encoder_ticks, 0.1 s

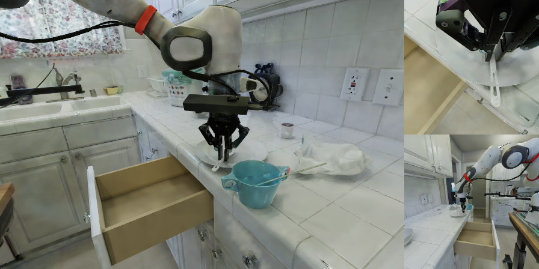R joints -148 -52 134 -95 46 127 -71, 671 -79 244, 1 0 -100, 62 -78 1, 13. Camera 388 -478 495, 45 82 -36, 87 -49 -4
361,1455,3571,969,2568,3495,1242,13

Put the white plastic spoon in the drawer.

373,1464,3548,970,2563,3471,1247,0
